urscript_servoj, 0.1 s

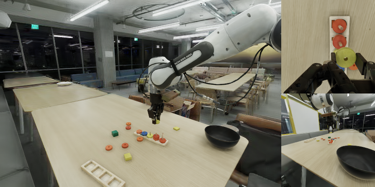R joints -2 17 3 -105 -3 123 -5, 635 4 129, 0 -3 -100, -12 99 -3, 37. Camera 198 565 471, 68 -69 -25, -71 -70 -1
servoj([-0.0302, 0.2933, 0.0521, -1.8264, -0.0598, 2.1494, -0.0809])
rq_move(144)

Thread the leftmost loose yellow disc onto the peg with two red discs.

servoj([-0.0450, 0.3303, 0.0608, -1.7881, -0.0242, 2.1417, -0.1309])
rq_move(254)
